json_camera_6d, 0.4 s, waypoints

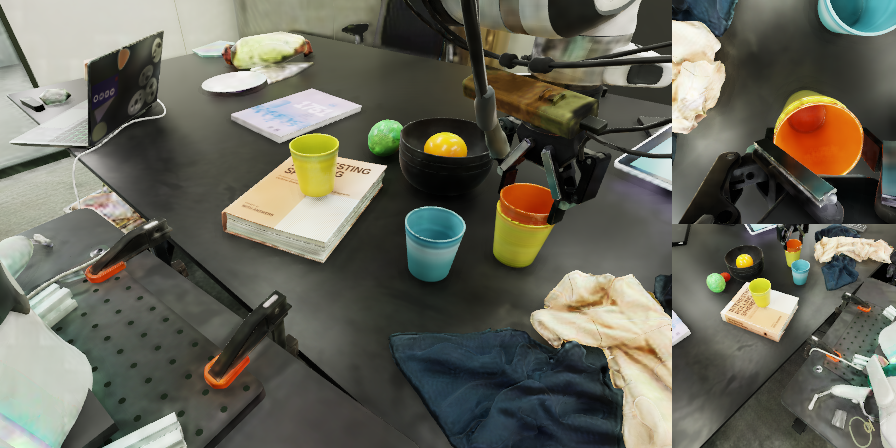R 259 -26 544, 3 81 59, -47 -51 72, 78. Camera 401, -2 -81 -59
{"arm": {"position": [0.259, -0.026, 0.544], "rotation": [-0.885, 0.295, -0.361, -0.466, -0.514, 0.721], "gripper": 0.078}}

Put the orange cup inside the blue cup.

{"arm": {"position": [0.221, -0.107, 0.471], "rotation": [-0.882, 0.295, -0.367, -0.470, -0.513, 0.718], "gripper": 0.038}}
